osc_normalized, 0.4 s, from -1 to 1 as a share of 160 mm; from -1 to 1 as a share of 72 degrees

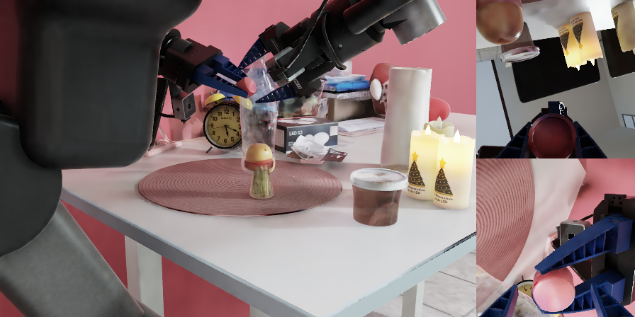R 308 45 191, -20 85 -49, -39 39 83, 57. L 303 57 183, 43 -80 -41, 90 36 24, 31. Camera -286 -585 270, 65 73 -24, 75 -67 0

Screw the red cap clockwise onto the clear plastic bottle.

[-0.004, 0.015, -0.014, -0.008, -0.001, -0.002, 0.69, 0.002, -0.001, 0.002, 0.000, 0.000, 0.000, 0.68]
